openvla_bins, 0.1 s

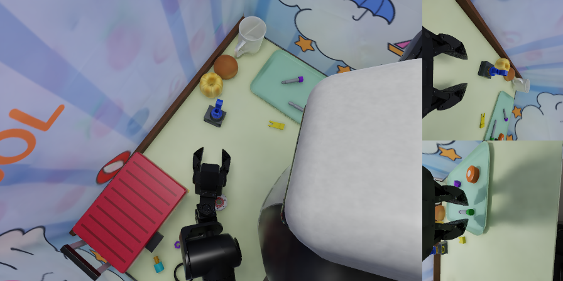R 366 -102 880, -52 -16 84, -53 83 -18, 33. L 5 32 803, 8 -68 73, 100 10 -2, 60. Camera 871, 0 -21 -98

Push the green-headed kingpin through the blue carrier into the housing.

128 128 130 128 128 128 94 128 128 128 128 128 128 166
